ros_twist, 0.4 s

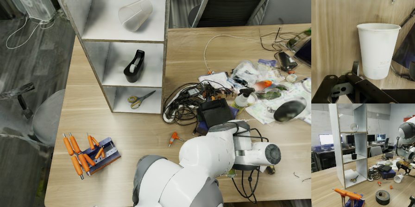R 484 -430 113, 24 11 -96, 96 11 25, 80. Camera 225 -68 1155, 46 1 -89, 1 -100 0

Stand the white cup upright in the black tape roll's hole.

twist: {linear: {x: 0.020, y: 0.003, z: -0.080}, angular: {x: 0.00, y: 0.00, z: 0.00}}
gripper: {position: 0.080}
